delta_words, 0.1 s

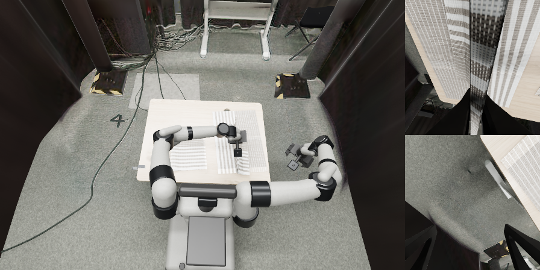R 532 1127 457, 1 100 0, -75 1 66, 89. L 225 1141 581, 19 95 24, -98 19 3, 11. Camera 1299, 2 88 47, 100 -2 0

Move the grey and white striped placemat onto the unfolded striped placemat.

R right 0 tipaway 0 open 1 L left 13 down 13 tipleft 1 close 11
